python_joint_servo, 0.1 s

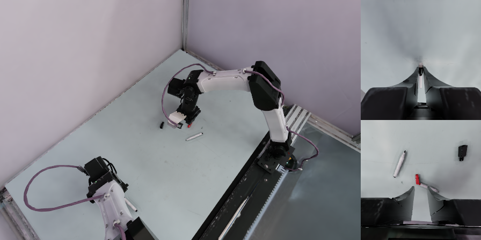R joints 17 122 95 -60 -15 -81, 389 -178 48, -4 27 -96, 99 14 0, 38. L joints -9 112 74 -35 -5 -9, 385 254 33, 31 3 -95, 2 -100 -3, 12. Camera 110 202 834, 33 -38 -86, -76 -65 0
right.servo_j([0.295, 2.138, 1.651, -1.050, -0.265, -1.419])
right.gripper.move(0.038)
left.servo_j([-0.155, 1.953, 1.284, -0.605, -0.085, -0.155])
left.gripper.move(0.012)

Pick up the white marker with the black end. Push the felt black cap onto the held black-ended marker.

right.servo_j([0.319, 2.108, 1.587, -1.036, -0.245, -1.455])
left.servo_j([-0.141, 1.978, 1.255, -0.540, -0.037, -0.141])
left.gripper.move(0.000)
